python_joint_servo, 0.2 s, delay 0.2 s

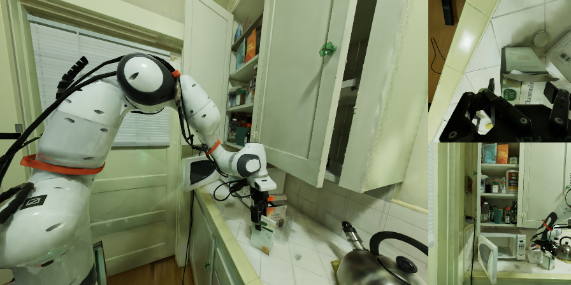R joints -4 19 -18 -119 -9 142 70, 562 -246 99, 2 -21 -98, 99 12 -1, 81. Camera 59 -418 496, 71 69 -13, 70 -71 7
arm.servo_j([-0.065, 0.328, -0.306, -2.068, -0.159, 2.478, 1.214])
arm.gripper.move(0.081)

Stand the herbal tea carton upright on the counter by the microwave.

arm.servo_j([-0.073, 0.350, -0.303, -2.055, -0.149, 2.498, 1.198])
arm.gripper.move(0.080)
